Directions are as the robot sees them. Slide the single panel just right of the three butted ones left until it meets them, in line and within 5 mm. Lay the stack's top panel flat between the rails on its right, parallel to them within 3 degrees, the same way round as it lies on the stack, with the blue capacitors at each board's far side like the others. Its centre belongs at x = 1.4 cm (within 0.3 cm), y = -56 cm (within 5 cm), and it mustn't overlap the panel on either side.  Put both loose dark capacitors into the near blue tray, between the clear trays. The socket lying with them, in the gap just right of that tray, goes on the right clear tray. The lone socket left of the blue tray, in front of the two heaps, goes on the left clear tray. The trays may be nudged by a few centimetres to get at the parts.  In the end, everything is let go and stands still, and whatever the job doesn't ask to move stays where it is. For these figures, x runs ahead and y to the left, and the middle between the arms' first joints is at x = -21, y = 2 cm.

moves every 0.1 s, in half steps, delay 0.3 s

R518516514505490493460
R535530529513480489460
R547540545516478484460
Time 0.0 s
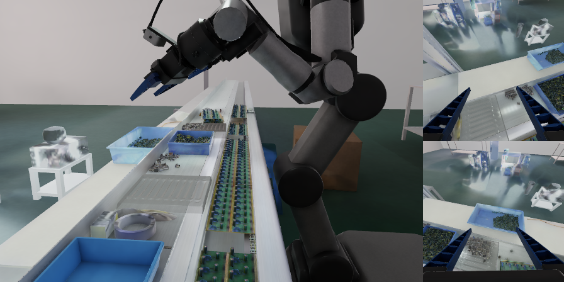C515 R472523609419558489484497599101e586511608 L459527450424559528535500594101e566517440

R549544545516476482460e536450561
R532528533509486489464e529458547
R534532533511486489480
R544540534515478486494
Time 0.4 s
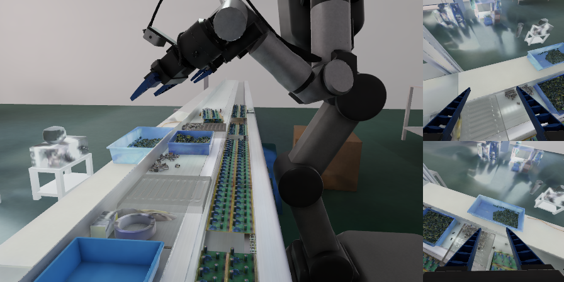C515 R480529615427566481467490594040e590506614 L459527450424559528535500594101e566517440

R533530529509486489500
R531526529509486487500e513462533
R542534536514478484500e512452539
R533530531511484489500
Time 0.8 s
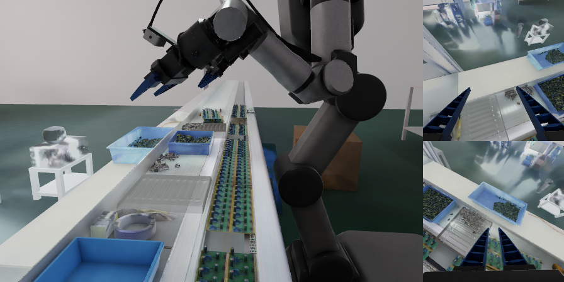C515 R487535621435573479455486588021e594498621 L459527450424559528535500594101e566517440

R533532527509486489500
R542538534515478486500
R533528527511486489500e506464523
R533528527509486487500e503462526
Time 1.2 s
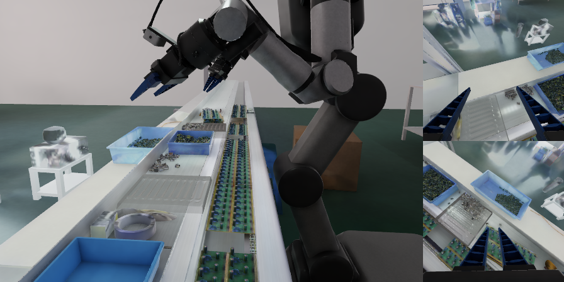C515 R494541626444579477442483580021e595492627 L459527450424559528535500594101e566517440

R546538535514476484500
R533530529509484489500
R533528525509486489500
R542536534514478484500e496466519
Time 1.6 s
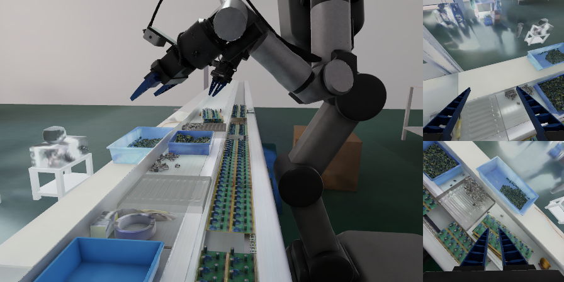C515 R501547633455586477430481568021e596486630 L459527450424559528535500594101e566517440

R531526527511484489500e496466519
R535528529511484489500
R544536534512478485500
R533528527509486487500
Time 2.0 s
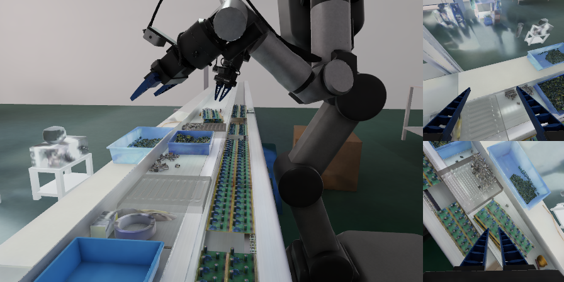C515 R508553638464591479421482558021e595482633 L459527450424559528535500594101e566517440

R529526527511486489500
R540534534515478486500e491476511
R531526525509484491500e493476511
R533526527509484489500
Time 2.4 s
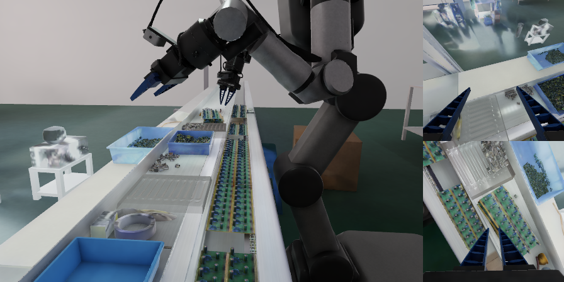C515 R515559644474595482412485546021e593479635 L459527450424559528535500594101e566517440

R544536536514478484500
R531526527511484489500
R527522523509486491500
R531524527511482491500
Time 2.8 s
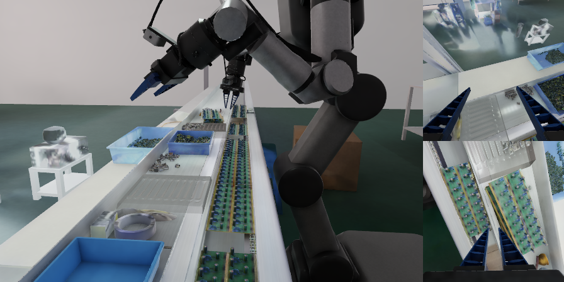C515 R523565651485598488406490531021e592476636 L459527450424559528535500594101e566517440

R531526525509484489500
R516514514505492493500
R511512513506492495500e492490505
R514512515506490495500e494488505
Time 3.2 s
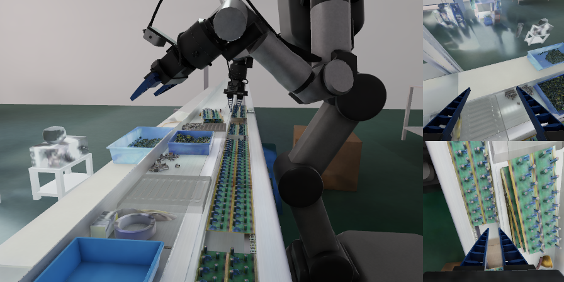C515 R529570656493600493402494520021e591476637 L459527450424559528535500594101e566517440

R518514514505492493500
R511510511504494496500
R509508509504494498500
R507506509504496498500
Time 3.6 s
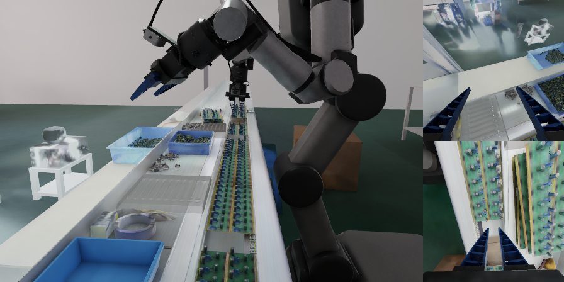C515 R532572658497600497401498514021e589475637 L459527450424559528535500594101e566517440

R509508507504496498500
R509508507504496498500
R509506507502496498500
R507506505
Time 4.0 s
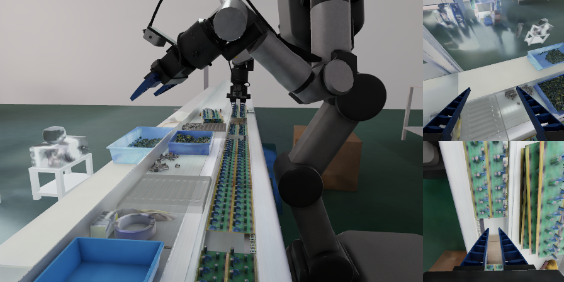C515 R533574660499600499401499511021e589475637 L459527450424559528535500594101e566517440

R502504502
hold
hold
hold
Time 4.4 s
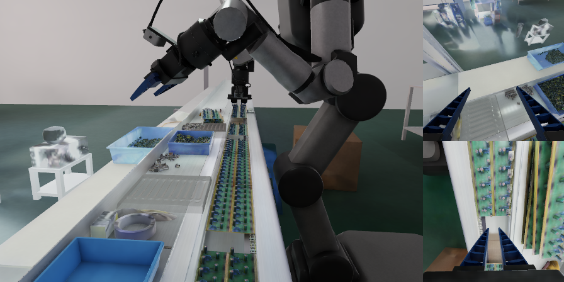C515 R535575661500600500400500509021e589476637 L459527450424559528535500594101e566517440

R498526498
R496550500
R497560488
R494556481
R494534458
R494510442
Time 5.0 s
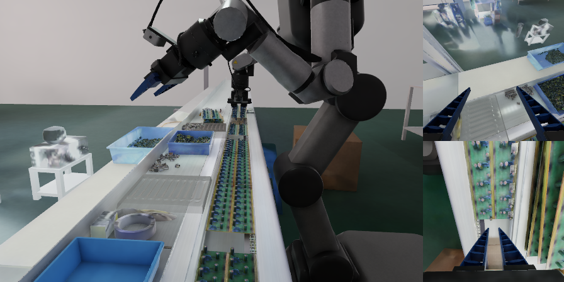C515 R534583661500600500400500509021e587480635 L459527450424559528535500594101e566517440

R493500434
R499502434
R502502438
R500502446
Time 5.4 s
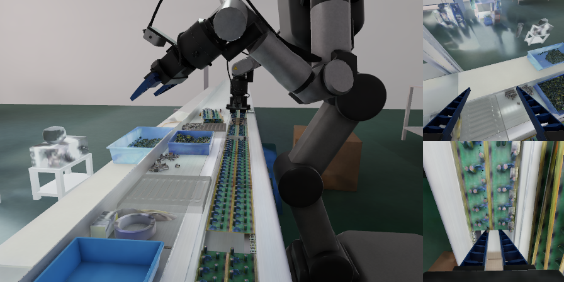C515 R532586651499600500400499510021e588484633 L459527450424559528535500594101e566517440

R502502458
R500502466
R503502472
R502502478
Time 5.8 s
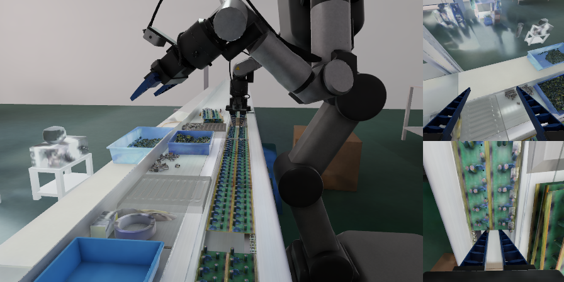C515 R531586640499600500400499509021e589485633 L459527450424559528535500594101e566517440

R502502482
R503500486
R501500488
R501502488
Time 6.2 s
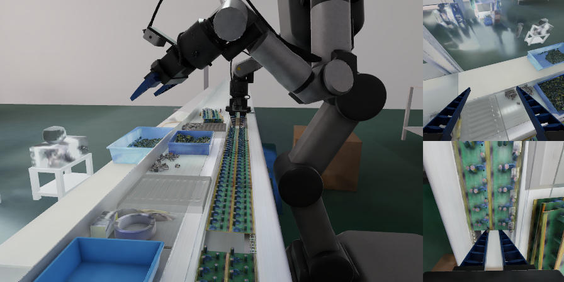C515 R531587636500600500400500509021e590485632 L459527450424559528535500594101e566517440

R503502486
R501500486
R501500490
R502500496
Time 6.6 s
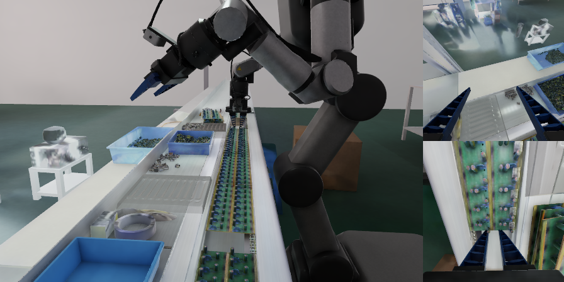C515 R531587633500600500400500509021e590486632 L459527450424559528535500594101e566517440

hold
hold
hold
R501484510500498498500
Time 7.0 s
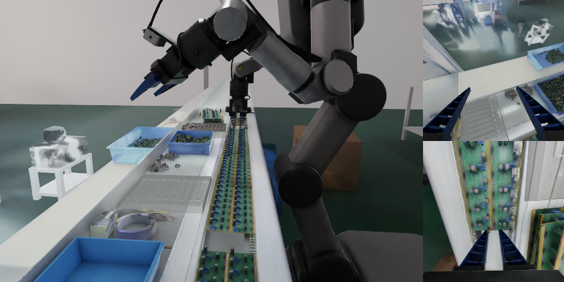C515 R531587632500600500400500509021e590485632 L459527450424559528535500594101e566517440

R500466520
R493438525502496502500
R490420517
R478410520502494500500
R468410525502492500500e477430529
R449434531502492502500e460448520
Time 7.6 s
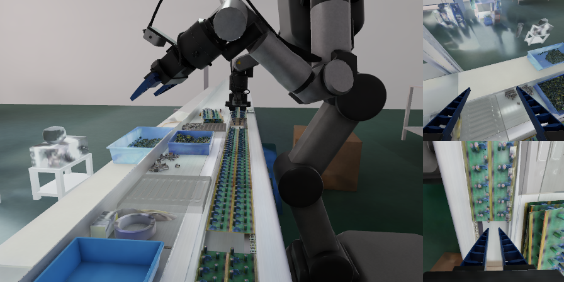C515 R530576635500600499400500507021e589479635 L459527450424559528535500594101e566517440

R439460536502492502500
R447476530
R439486529500498502500
R437496529500496502500e441502496
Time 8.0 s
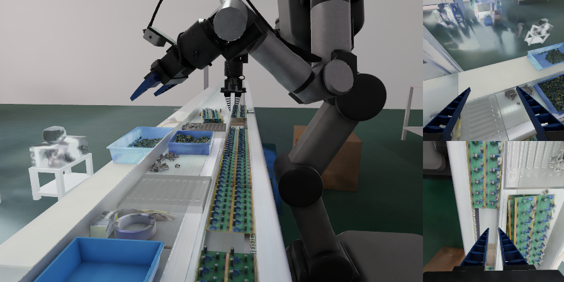C515 R522563640501600500400501501021e583471639 L459527450424559528535500594101e566517440

R438498527e441498494
R462496520
R469498513500498500500
R471500513
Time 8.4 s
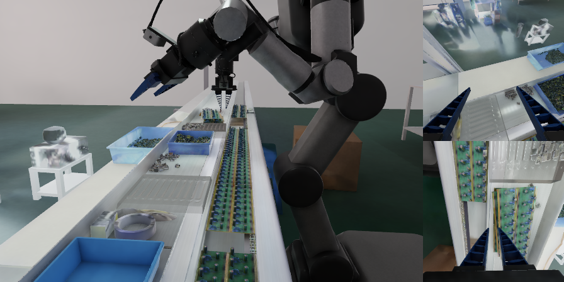C515 R511562646500600500400500499021e574472638 L459527450424559528535500594101e566517440

R467498513e467494495
R473498511500498502500e472488497
R479498514
R485498510
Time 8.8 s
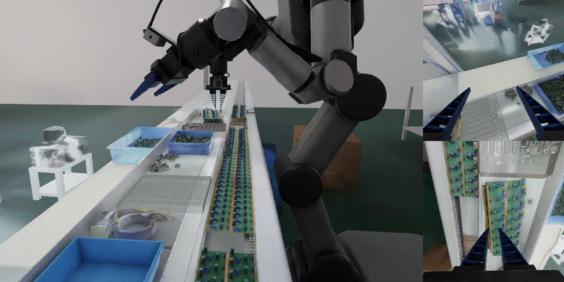C515 R506562648500600499400500498021e568473637 L459527450424559528535500594101e566517440

R486500505
R489500507
R489500507e482488498
R489500507e482486500
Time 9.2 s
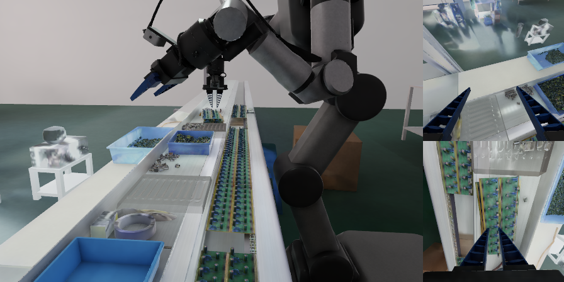C515 R502562650500600500400500497021e564472636 L459527450424559528535500594101e566517440

R491496509
R494496505
hold
hold
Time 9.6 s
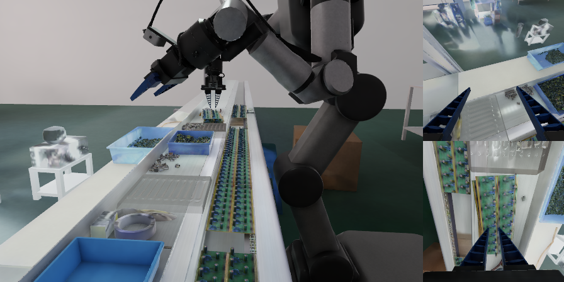C515 R500562651500600500400500497021e561471636 L459527450424559528535500594101e566517440

hold
R498514500500498500500
R498526498
R499528494
R498522496
